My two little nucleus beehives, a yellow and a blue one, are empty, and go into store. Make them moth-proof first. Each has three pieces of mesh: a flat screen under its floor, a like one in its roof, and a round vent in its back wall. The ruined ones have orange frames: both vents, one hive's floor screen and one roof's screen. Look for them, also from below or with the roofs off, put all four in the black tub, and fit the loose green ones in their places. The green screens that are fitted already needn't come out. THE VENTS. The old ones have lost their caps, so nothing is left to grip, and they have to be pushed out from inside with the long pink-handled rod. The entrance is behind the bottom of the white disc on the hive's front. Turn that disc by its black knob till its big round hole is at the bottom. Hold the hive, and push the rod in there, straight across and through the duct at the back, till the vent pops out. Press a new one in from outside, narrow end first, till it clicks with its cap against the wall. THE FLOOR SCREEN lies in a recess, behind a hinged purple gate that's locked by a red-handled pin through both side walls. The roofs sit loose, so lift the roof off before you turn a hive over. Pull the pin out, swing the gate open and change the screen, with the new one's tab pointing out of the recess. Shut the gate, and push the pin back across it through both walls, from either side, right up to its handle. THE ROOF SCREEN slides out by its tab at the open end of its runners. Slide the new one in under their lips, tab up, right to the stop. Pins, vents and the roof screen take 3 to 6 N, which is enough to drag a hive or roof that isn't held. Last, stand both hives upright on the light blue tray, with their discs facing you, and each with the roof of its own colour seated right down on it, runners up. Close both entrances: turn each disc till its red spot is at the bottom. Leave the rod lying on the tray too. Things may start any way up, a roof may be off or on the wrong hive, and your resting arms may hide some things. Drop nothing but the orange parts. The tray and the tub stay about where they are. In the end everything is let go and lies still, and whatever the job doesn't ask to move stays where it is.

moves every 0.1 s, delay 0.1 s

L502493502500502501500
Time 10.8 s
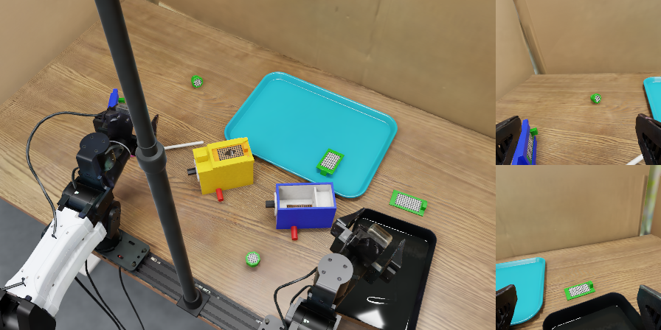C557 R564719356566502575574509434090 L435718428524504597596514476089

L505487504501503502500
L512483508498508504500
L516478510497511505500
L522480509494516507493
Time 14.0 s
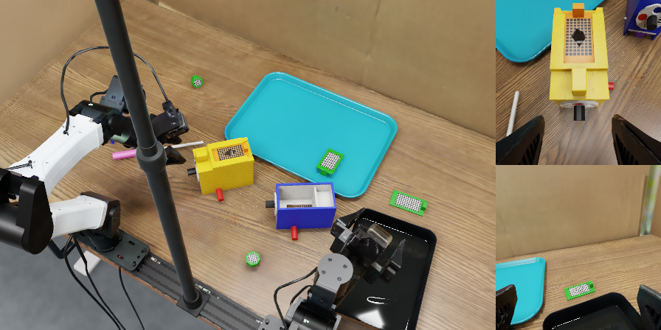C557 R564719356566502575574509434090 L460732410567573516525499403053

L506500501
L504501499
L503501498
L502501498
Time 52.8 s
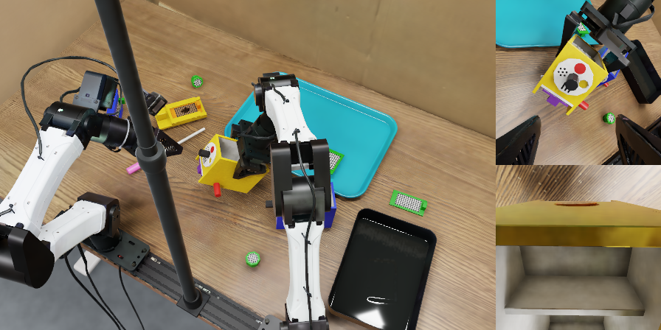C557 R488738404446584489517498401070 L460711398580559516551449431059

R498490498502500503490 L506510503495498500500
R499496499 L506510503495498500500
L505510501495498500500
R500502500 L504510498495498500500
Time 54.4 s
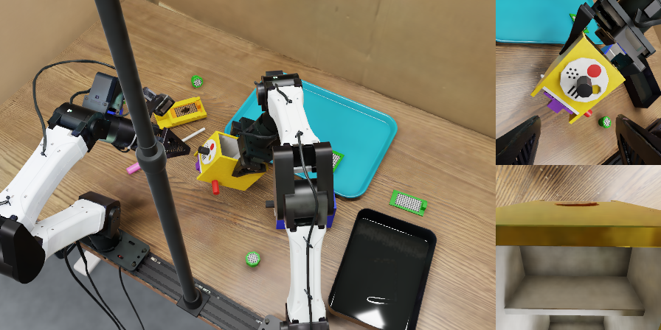C557 R487734404443582491517501401070 L463714399580559514553444436059

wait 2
L504491502501499501493
L507483504503499502493
L513483506501496505489
L517485510499493508492
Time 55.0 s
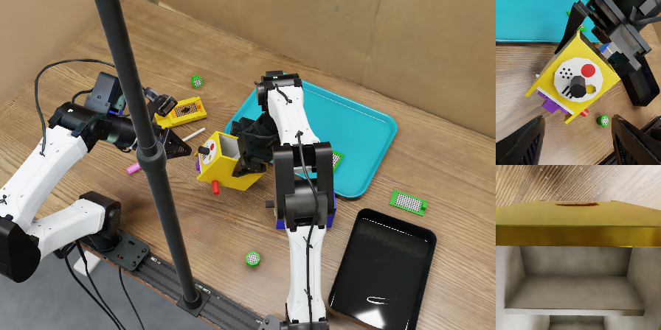C557 R487734404443582491517501401070 L466712398579560512552445434048

L518493511496490511489
L518497514496487513493
L514508513496488512492
L509518512496489511495
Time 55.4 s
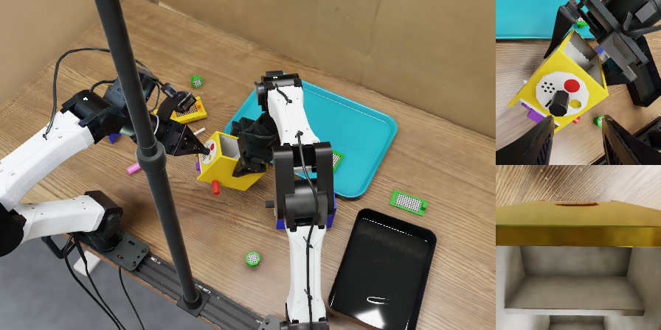C557 R487735404443582491517501401070 L474713398571570510560448439036

L506518511498491507500
L505514509500493504500
R496499499 L503513507500495503500
R494498499 L501512505499496504500
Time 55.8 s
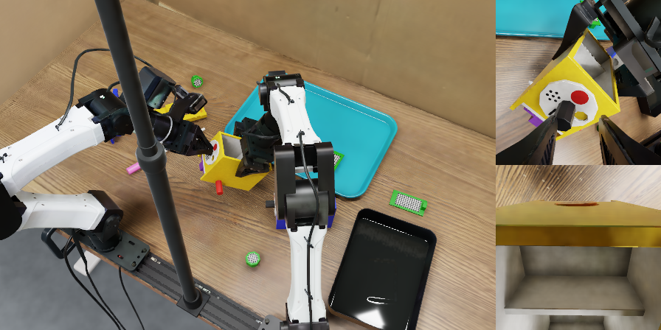C557 R490735404445583492516501401070 L476717400568572513565449443033

R493497499499500503490 L500510503499498504500
R492496499500500504490 L500508503499498503500
R493496499500500504490 L500507502
R493496499499499503490 L499506502
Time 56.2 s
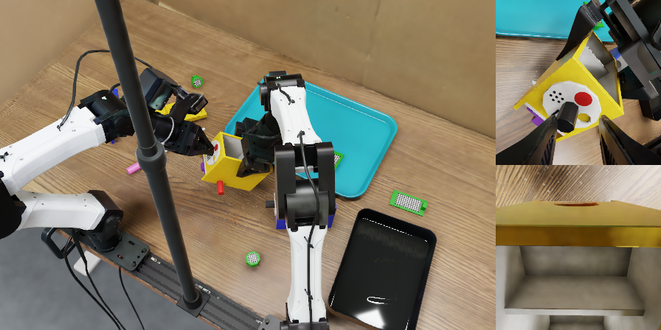C557 R490736404446584492515501401070 L476717401567573515566450444033

R493496499499499503490 L500506502500499502473
R493496500500499503490 L500506502500500502473
R492496501501499503490 L502502498499501500489
R490495500501499504490 L503501497498502500500
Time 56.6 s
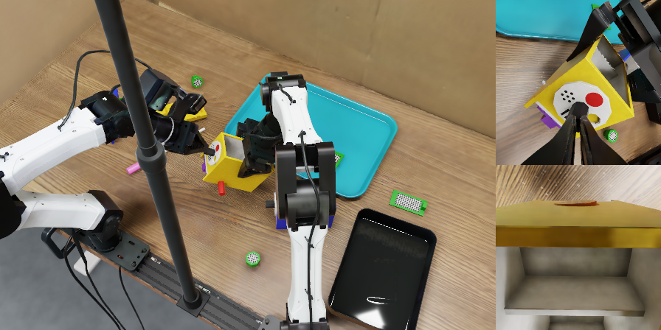C557 R491736404446584492514499401071 L475718402565574518569452446005

R490495500501498503490 L503501496498502500500
R490495500501498503490 L503501496498502500500
R491495500501498503490 L503501497511517503500
R491495500501499503490 L503501496523531506500
R491495500501499503490 L503501496534543509500
R491495500501499503490 L503501496540549510500
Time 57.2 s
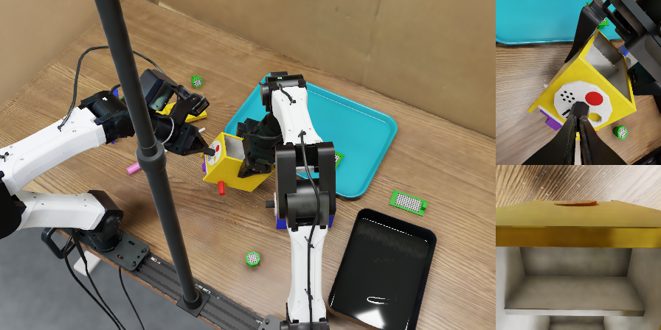C557 R491736404446584492514500401071 L475718402565574518562462431004

R491495499500498503490 L503501496543553511500
R491495499500498503490 L503501496544554511500
R491495500501498503490 L503501496545555511500
R491495500501499503490 L503501496545555511500
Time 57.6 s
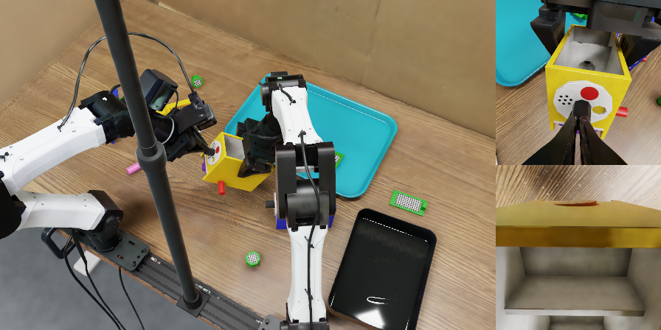C557 R491736404446584492514500401071 L475718402565574518518508402004

R491495500501499503490 L503502496545555512500
R492495499500499503490 L503502496545555512500
R492495499500498503490 L503502496532541509500
R492495499500498503490 L503502496519526505500
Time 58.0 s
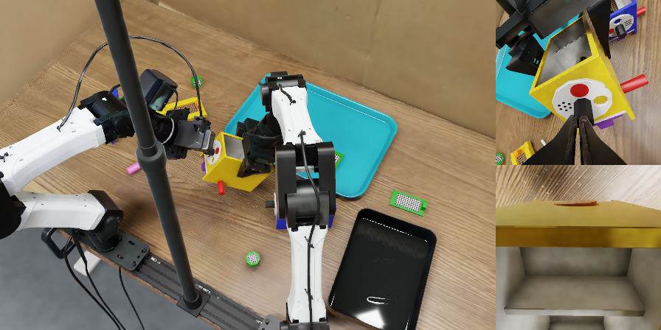C557 R490736404445583492514500401071 L475718403564574518469547417004

R492495500501498503490 L503502496509515503531
R492495501501498503490 L503502496504509502531
R493495501 L502504495501506502515
R495494501 L502505495499505501500
